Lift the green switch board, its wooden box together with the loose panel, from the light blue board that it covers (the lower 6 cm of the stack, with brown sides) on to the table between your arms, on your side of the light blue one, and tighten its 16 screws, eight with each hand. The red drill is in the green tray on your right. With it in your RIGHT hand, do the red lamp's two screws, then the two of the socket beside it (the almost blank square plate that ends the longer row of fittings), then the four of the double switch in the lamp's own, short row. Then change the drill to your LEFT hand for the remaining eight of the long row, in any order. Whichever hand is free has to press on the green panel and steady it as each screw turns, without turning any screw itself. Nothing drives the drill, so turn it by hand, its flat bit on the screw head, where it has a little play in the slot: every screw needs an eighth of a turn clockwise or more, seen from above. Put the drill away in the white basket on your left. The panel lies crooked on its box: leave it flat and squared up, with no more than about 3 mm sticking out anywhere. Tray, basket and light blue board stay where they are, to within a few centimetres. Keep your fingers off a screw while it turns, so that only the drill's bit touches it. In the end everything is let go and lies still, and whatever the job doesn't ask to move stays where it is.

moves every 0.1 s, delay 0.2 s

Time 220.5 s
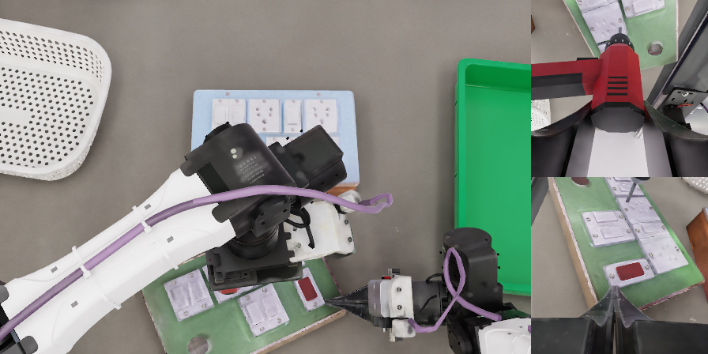C567 R527723296402520503497472596000 L493690300502600499515499401044

R509520495491506493500 L505493502504499496490
R509520495491506493500 L505493502504499496490
R509520495491506493500 L505493502504499496490
R509520495491506493500 L504493501504500496490
R509520495491506493500 L504493501503500497490
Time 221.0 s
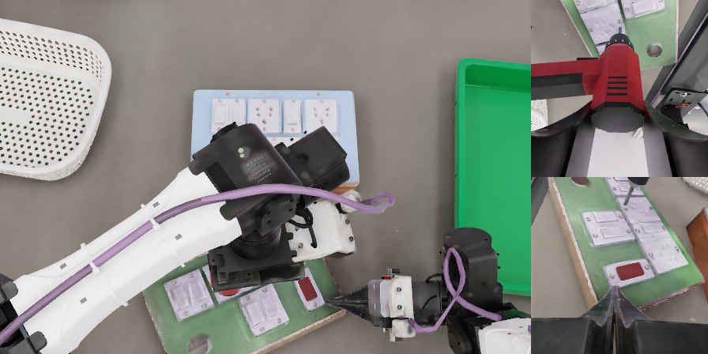C567 R527723296402520503497472596000 L494691300501600499517499401044

R509520495491506493500 L504493501503500497490
R509520495491506493500 L503493501503500497490
R509520495491506493500 L503494501503501497490
R509520495491506493500 L502494501502501497490
R509520495491506493500 L500495500
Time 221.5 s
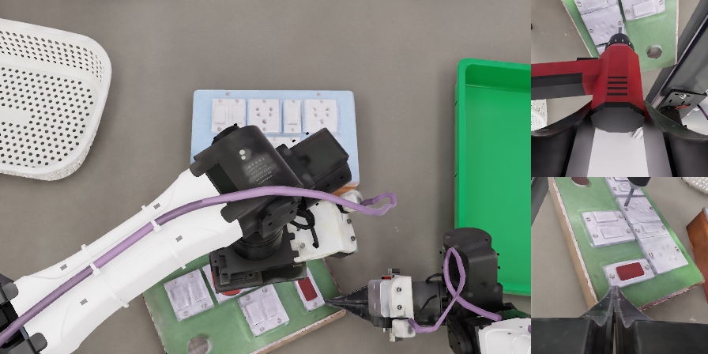C567 R527723296402520503497472596000 L494691300502600500517500401044

R509520495491506493500 L500497500
R509520495491506493500
R509520495491506493500
R509520495491506493500
R509520495491506493500 L499501499
